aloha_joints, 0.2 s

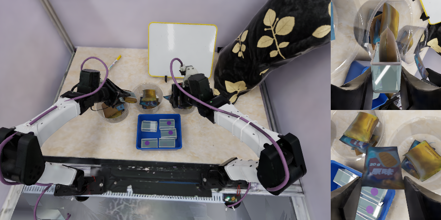R joints 27 73 49 -11 -3 15, 322 -120 165, 69 42 -58, 34 -91 -25, 63. L joints -17 84 55 -15 16 -63, 348 113 151, 57 -47 -67, 38 -58 72, 34. Camera -123 -47 864, 49 -2 -87, -5 -100 0
[-0.305, 1.463, 0.960, -0.269, 0.280, -1.100, 0.38, 0.479, 1.272, 0.853, -0.191, -0.047, 0.256, 0.72]

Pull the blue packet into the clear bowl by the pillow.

[-0.282, 1.457, 0.905, -0.167, 0.343, -0.911, 0.27, 0.418, 1.322, 0.823, -0.094, -0.007, 0.112, 0.69]
